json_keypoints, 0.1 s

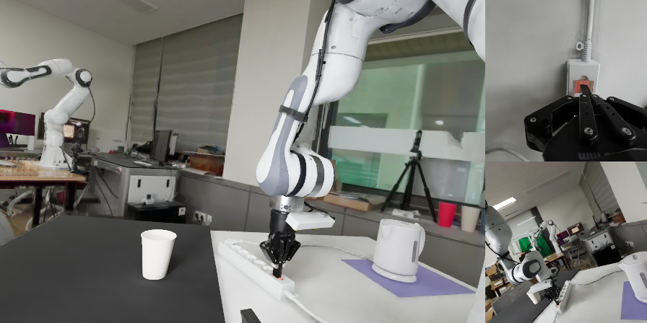R 487 43 51, -1 -1 -100, -29 96 -1, 0. Camera -153 379 357, 95 -30 -4, -29 -95 13
{"arm": {"points": [488.1, 43.7, 171.1, 490.4, 33.2, 51.2, 484.5, 52.4, 51.1]}}

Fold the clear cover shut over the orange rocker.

{"arm": {"points": [491.3, 42.4, 168.1, 493.9, 32.7, 48.1, 488.0, 51.9, 48.1]}}
